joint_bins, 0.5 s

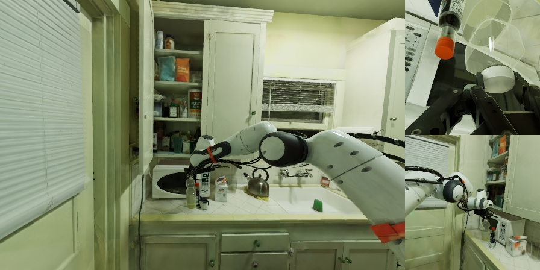R joints 4 47 10 -69 -12 148 5, 870 163 243, 51 10 -86, -19 98 0, 40. Camera 14 460 585, 91 -40 -5, -40 -92 3

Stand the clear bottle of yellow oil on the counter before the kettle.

128 127 128 128 129 127 128 0
